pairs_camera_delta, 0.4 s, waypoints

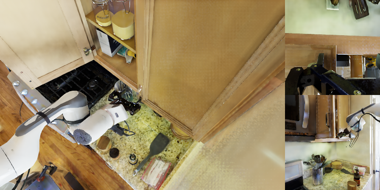R -48 4 937, 49 -42 77, -83 -50 25, 89. Camera 1361, 1 -46 -89

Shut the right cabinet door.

position x=+10 y=-12 z=+9 rotation rx=+0.6 ry=+1.0 rz=+0.8 grip=-1
